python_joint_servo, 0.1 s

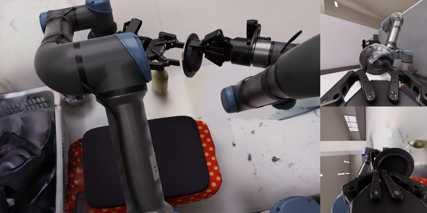R joints -85 -116 -129 45 144 73, 522 -103 424, 48 85 -21, -10 -18 -98, 6. L joints -85 -146 -63 -171 37 -165, 541 -72 366, -49 -85 20, -86 50 0, 66. Camera -125 100 1213, 50 -8 -86, -16 -99 0
right.servo_j([-1.490, -2.023, -2.254, 0.786, 2.507, 1.267])
right.gripper.move(0.006)
left.servo_j([-1.483, -2.553, -1.094, -2.989, 0.640, -2.876])
left.gripper.move(0.066)

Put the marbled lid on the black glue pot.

right.gripper.move(0.000)
left.servo_j([-1.494, -2.541, -1.110, -2.991, 0.629, -2.868])
left.gripper.move(0.065)
